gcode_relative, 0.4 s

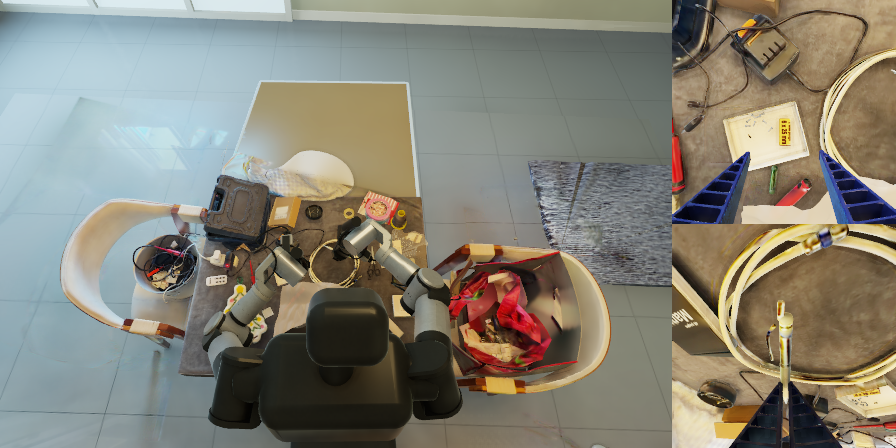R 510 -2 76, 24 26 -93, -89 44 -10, 7. L 437 157 100, 42 4 -91, 9 -100 0, 67. Camera -90 -9 1401, 47 0 -88, -2 -100 -1

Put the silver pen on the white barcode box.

T1 G91 G1 X-16.9 Y-20.3 Z18.4 A0.1 B0.2 C9.1 S0.0
T2 G91 G1 X0.0 Y0.0 Z0.0 A0.0 B0.0 C0.0 S66.5
